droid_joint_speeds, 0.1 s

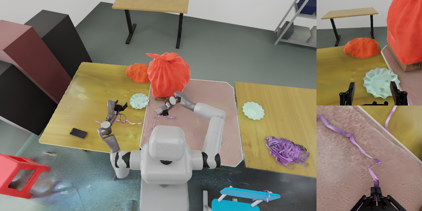R joints 85 22 -103 -74 24 6 56, 459 25 79, -3 42 -91, 83 52 21, 2. L joints 5 12 -31 -127 0 47 -48, 471 338 255, 93 -26 -25, -28 -96 -4, 70. Camera -189 19 1307, 51 3 -86, 1 -100 -2

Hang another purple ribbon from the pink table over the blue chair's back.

[-0.17, 0.20, 0.12, 0.02, 0.05, -0.53, -0.19, 1.00, 0.00, 0.00, 0.00, 0.00, 0.00, 0.00, 0.00, 0.00]
